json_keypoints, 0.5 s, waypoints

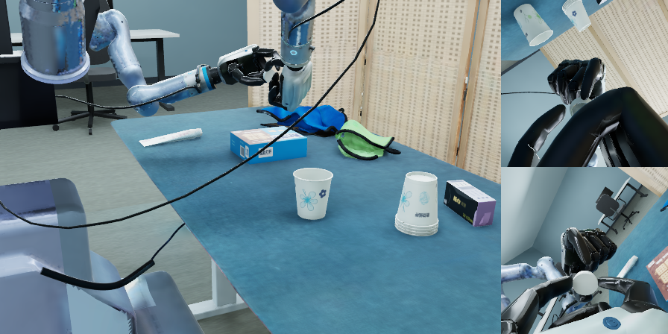R 431 3 230, -17 98 9, 52 17 -84, 27, tips 3 99 110, -8 123 142, -19 81 100, -37 87 96, -48 85 69. L 432 11 229, 17 -98 -8, 84 10 54, 41, tips 2 93 119, 16 128 145, 23 81 93, 34 84 74, 48 88 61. Camera -38 -1046 403, 36 88 -31, 93 -37 0
{"right": {"points": [451.1, -115.0, 219.2, 418.9, -1.1, 249.8, 443.1, 6.7, 210.8], "thumb": [3.0, 99.3, 110.2], "index": [-7.6, 122.9, 142.2], "middle": [-19.2, 81.0, 100.1], "ring": [-37.1, 87.2, 95.5], "little": [-47.7, 85.2, 69.4]}, "left": {"points": [411.1, 128.4, 239.3, 457.2, 13.7, 245.5, 406.3, 7.6, 212.9], "thumb": [1.9, 93.4, 118.5], "index": [15.7, 127.7, 144.7], "middle": [23.2, 81.4, 92.7], "ring": [33.8, 83.9, 74.1], "little": [47.7, 87.8, 60.7]}}

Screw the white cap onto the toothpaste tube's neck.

{"right": {"points": [452.2, -116.8, 219.7, 421.9, -2.2, 247.4, 443.1, 4.4, 213.4], "thumb": [3.0, 99.2, 110.3]}, "left": {"points": [405.2, 145.4, 242.9, 457.2, 32.0, 250.1, 398.5, 24.1, 213.6], "thumb": [2.0, 93.0, 119.2], "index": [15.7, 128.1, 144.7]}}
